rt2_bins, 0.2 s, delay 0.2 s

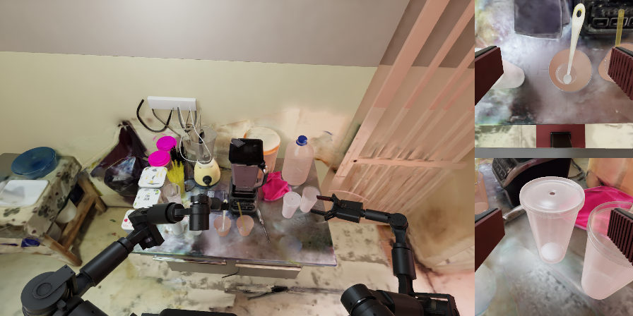R 580 -438 202, 43 79 -43, 88 -47 2, 83. L 478 62 286, 46 -1 -89, -2 -100 0, 84. Camera -73 -65 1228, 68 3 -74, 6 -100 2

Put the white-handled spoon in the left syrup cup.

1 128 128 128 128 128 128 2 128 128 128 128 128 128 1
